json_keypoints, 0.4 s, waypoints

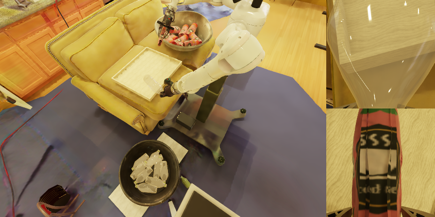R 563 -61 390, 12 57 -81, 85 36 38, 33. L 281 407 304, 63 -4 -77, -26 -95 -17, 28. Camera -50 938 1127, 28 -44 -85, -86 -50 -2
{"right": {"points": [547.7, -128.9, 487.4, 539.9, -70.3, 379.7, 585.2, -51.4, 399.7]}, "left": {"points": [204.5, 411.9, 396.2, 274.2, 383.9, 299.6, 287.0, 429.9, 307.6]}}

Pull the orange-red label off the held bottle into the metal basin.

{"right": {"points": [544.9, -192.2, 488.1, 553.3, -127.9, 384.9, 591.8, -119.9, 401.9]}, "left": {"points": [187.7, 447.7, 384.0, 260.8, 434.9, 287.8, 262.9, 472.9, 291.9]}}
